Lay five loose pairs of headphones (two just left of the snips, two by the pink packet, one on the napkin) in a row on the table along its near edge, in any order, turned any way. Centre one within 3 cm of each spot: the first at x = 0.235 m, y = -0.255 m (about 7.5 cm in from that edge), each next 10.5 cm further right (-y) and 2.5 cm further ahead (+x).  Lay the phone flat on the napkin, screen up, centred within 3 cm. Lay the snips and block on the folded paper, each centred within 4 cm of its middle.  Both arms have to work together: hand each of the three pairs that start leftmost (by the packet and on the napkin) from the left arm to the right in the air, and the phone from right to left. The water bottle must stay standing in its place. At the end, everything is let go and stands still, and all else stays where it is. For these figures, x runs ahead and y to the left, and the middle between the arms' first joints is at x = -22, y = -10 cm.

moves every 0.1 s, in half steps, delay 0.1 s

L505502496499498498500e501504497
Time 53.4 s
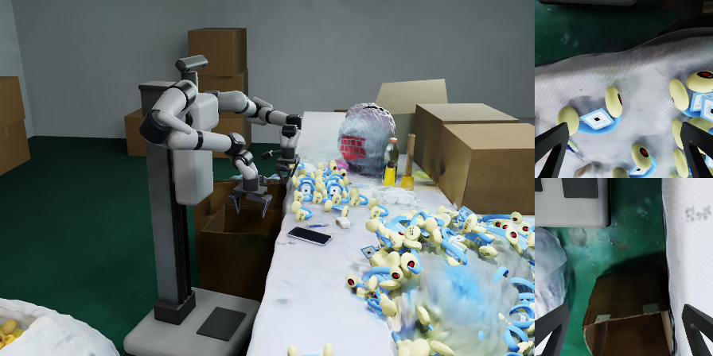C520 R485673633498600503594503466089e418585596 L521672714501600499531501595089e483615791

L524504485496492495500e507512489
L545516471493486492500e513524478
L564526455492482490500e521536464
L575528438491480486500e529540451
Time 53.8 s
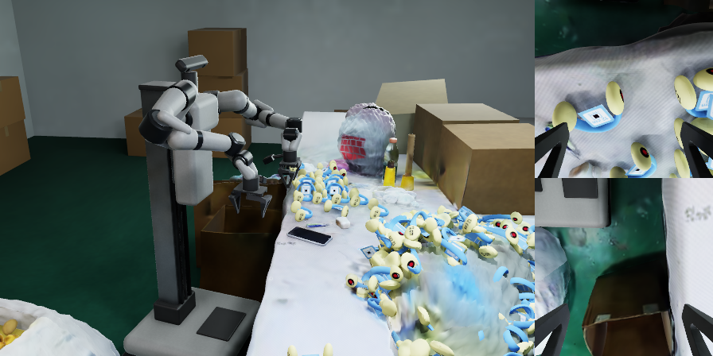C520 R485673633498600503594503466089e418585596 L525676711504600498526501597089e484618788

L574528419490482485500e533542441
L572528407491486482500e538536430
L564526397494492479500e540530423
L555518390495498476500e541522421
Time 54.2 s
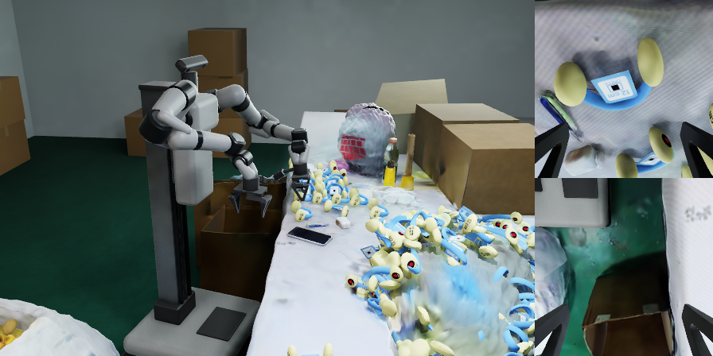C520 R485673633498600503594503466089e418585596 L538685697514599496516501599089e490626777

L545508392495502476500e537512422
L538498403495504476500e532506431
L531492422499504479500e524500444
L520490450500502487500e517498464
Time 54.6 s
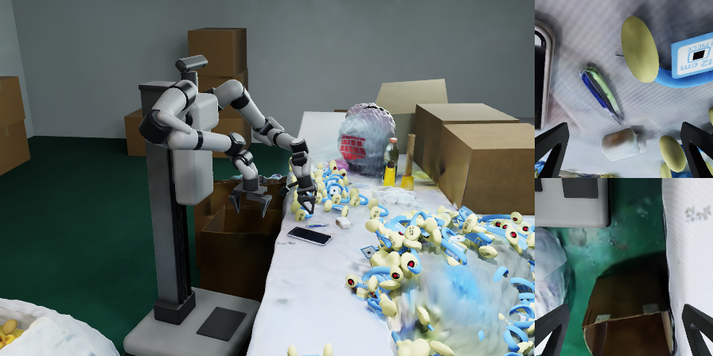C520 R485673633498600503594503466089e418585596 L544689679529596495518499598089e496629764

L512490476498500494500e509496484
L512492491
L509496497
L508498497
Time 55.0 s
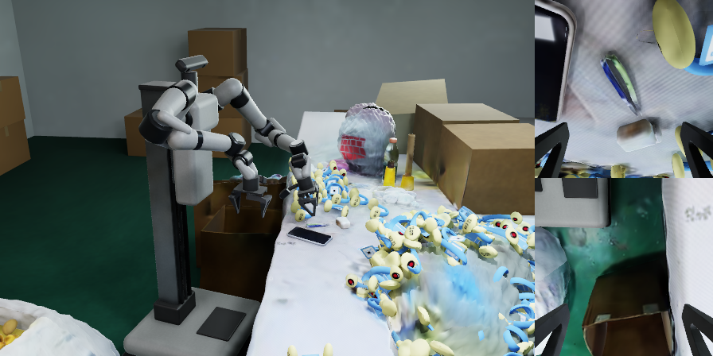C520 R485673633498600503594503466089e418585596 L545688675532595495519499598089e498629760

L509496497
L509496497
L507496495
L503496497
hold
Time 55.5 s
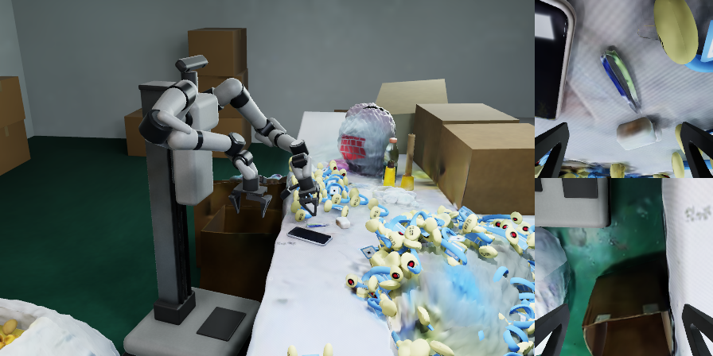C520 R485673633498600503594503466089e418585596 L546688674533594495518499598089e498629760

hold
hold
L500506500500490500460
L500510500500482500460
L496518500500474500466
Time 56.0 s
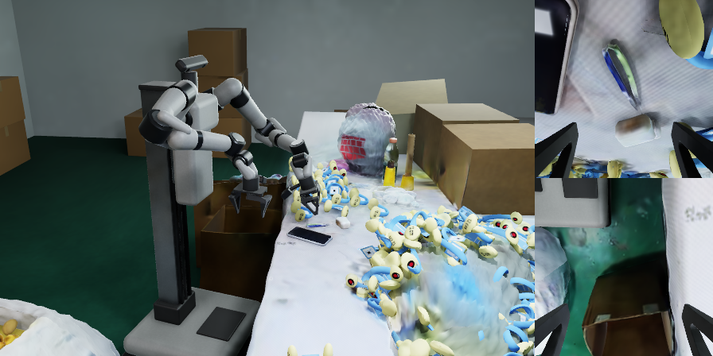C520 R485673633498600503594503466089e418585596 L548687674534594495514500599064e498629759

L489524498501470502486
L485524495501474502500e496512489
L488518492499478503500e500504489
L498520501500482500500
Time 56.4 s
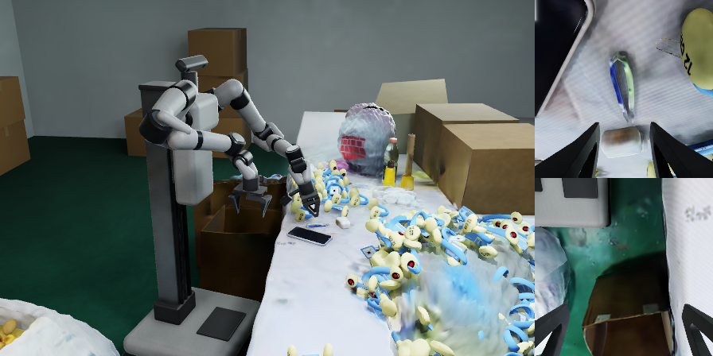C520 R485673633498600503594503466089e418585596 L546692674533594502494500600039e496633757

L508514504502484499500
L498522501503492501500
L496528501501496502500e504496494
L499528503e506490498
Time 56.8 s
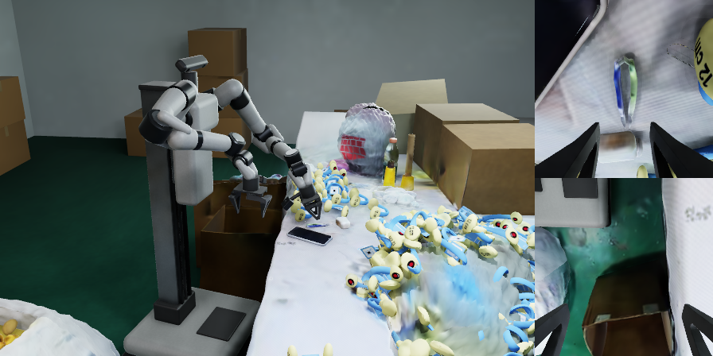C520 R485673633498600503594503466089e418585596 L547695674534594505485500599039e496634755

L499524503
L505510502
L502508499
L501510497
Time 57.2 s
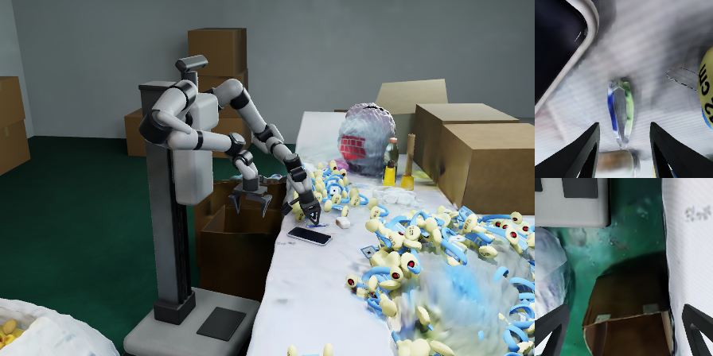C520 R485673633498600503594503466089e418585596 L547700674533594506485499599039e497634755

L502512499e505492496
L500512500e508490497
L498506501
L503502501500498500495
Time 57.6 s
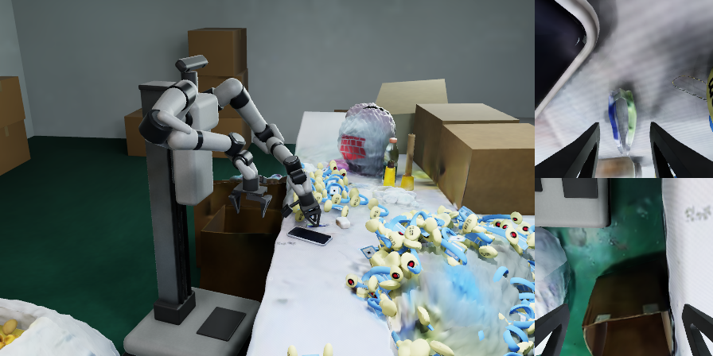C520 R485673633498600503594503466089e418585596 L547702674533594506485499599039e497633754

L500506500500500500495
L498506501
L495502498
L495502498
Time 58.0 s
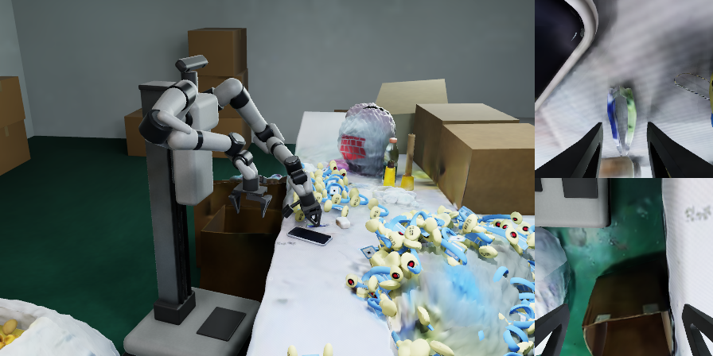C520 R485673633498600503594503466089e418585596 L548702674534594506484499599035e497633754

L496502500
L496502500
L496502500
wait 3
L499498498500500500495
L499498498500500500495
L499498498500500500490
L499498498500500500490
L499498498500500500490
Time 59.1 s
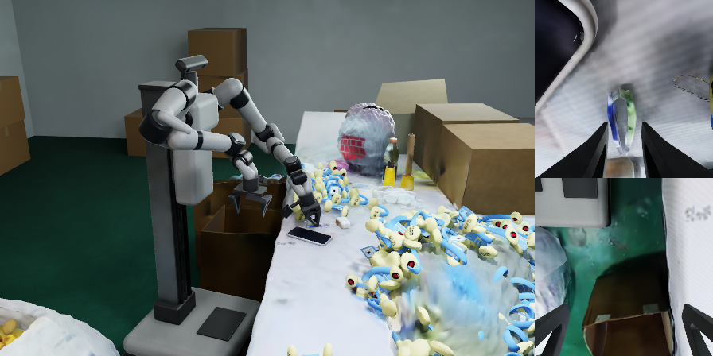C520 R485673633498600503594503466089e418585596 L548703674534594506484499599023e497633754

L499500498500500500490
L499500498500500500491
L500500500500500500492
L500500500500500500495
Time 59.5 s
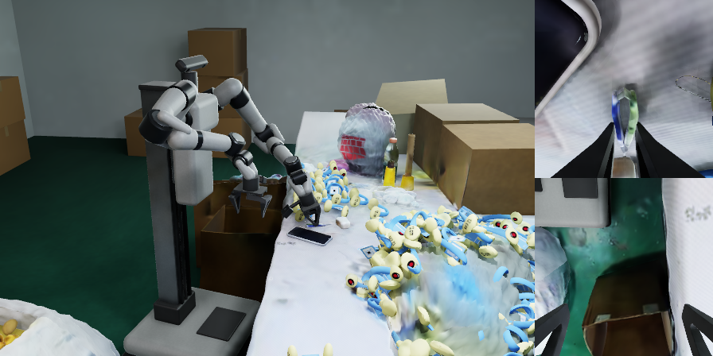C520 R485673633498600503594503466089e418585596 L547702674534594506485499599016e497633754

L501500502500500500495
L494478502500500500505
L489458506
L492428501498506501500
